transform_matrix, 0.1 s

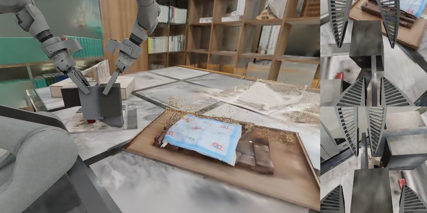R 362 121 197, -45 30 -84, 57 82 0, 109. L 278 158 199, 42 -28 -87, -55 -83 0, 28. Camera 62 -642 433, 57 72 -39, 78 -62 0
right matrix: -0.692 0.567 -0.446 0.362 0.479 0.824 0.304 0.121 0.540 -0.003 -0.842 0.197; gripper: 0.109
left matrix: 0.721 -0.553 0.418 0.278 -0.478 -0.833 -0.277 0.158 0.501 0.000 -0.865 0.199; gripper: 0.028

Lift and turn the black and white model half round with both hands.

right matrix: -0.692 0.568 -0.445 0.363 0.479 0.823 0.305 0.121 0.540 -0.003 -0.842 0.197; gripper: 0.110
left matrix: 0.724 -0.548 0.419 0.278 -0.474 -0.837 -0.275 0.158 0.501 0.000 -0.865 0.199; gripper: 0.008
